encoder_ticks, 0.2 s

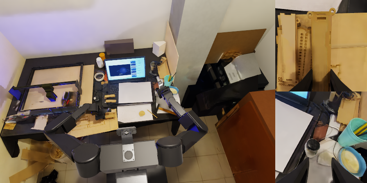R joints -34 42 41 -90 -40 -11 49, 561 -280 158, 74 10 -66, 30 -93 20, 34. L joints 56 -46 -80 83 50 -45 -50, 406 212 63, 1 -26 -97, -100 -6 1, 25. Camera -161 -49 1335, 52 -3 -85, -9 -100 -3
1656,2529,2515,1027,1594,1927,2600,34,2685,1528,1134,2995,2615,1533,1477,25

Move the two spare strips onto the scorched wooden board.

1630,2536,2533,1001,1582,1958,2662,34,2680,1474,1144,2996,2606,1523,1509,0
